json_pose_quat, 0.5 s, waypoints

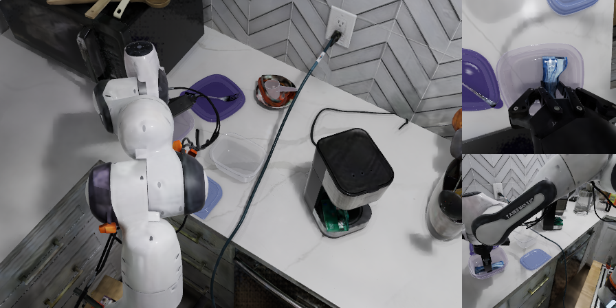R 536 348 18, 0 0 -100, -90 44 0, 41. Camera -156 -248 1237, 49 24 -84, 44 -90 0
{"arm": {"position": [0.536, 0.348, 0.018], "rotation": [0.001, 0.529, -0.848, -0.001], "gripper": 0.041}}

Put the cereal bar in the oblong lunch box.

{"arm": {"position": [0.536, 0.343, 0.069], "rotation": [0.001, 0.532, -0.847, 0.000], "gripper": 0.001}}
